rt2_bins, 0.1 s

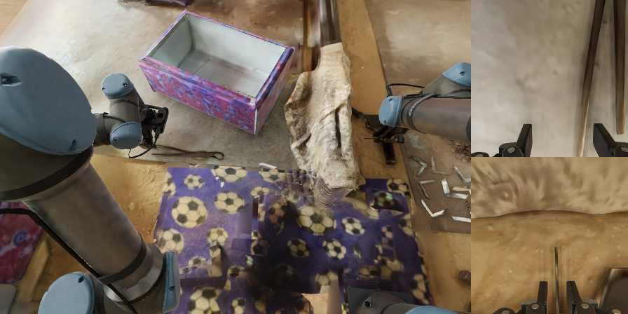R 574 -437 25, -1 26 -97, 100 2 0, 21. L 520 379 20, 5 0 -100, -100 5 -5, 60. Camera 73 3 806, 44 8 -89, 9 -100 -4

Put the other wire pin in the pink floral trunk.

0 128 128 127 128 128 128 193 128 128 127 128 128 128 81
